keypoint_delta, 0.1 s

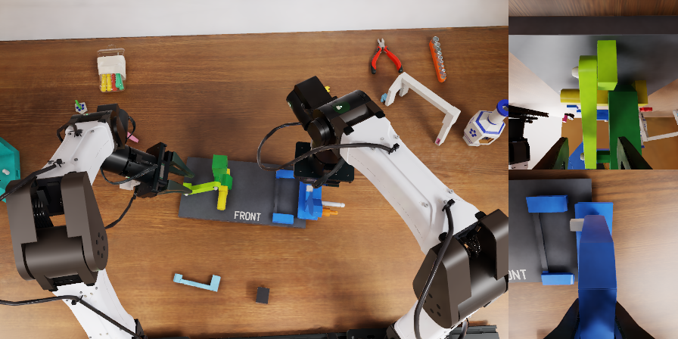R 125 761 279, -1 100 0, 99 1 -10, 16. L -131 825 293, 76 64 -8, 10 0 100, 32. Camera 906, 1 93 36, 100 -1 0

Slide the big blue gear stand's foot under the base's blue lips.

R497510499516500497486499500 L500500500500500504500500496
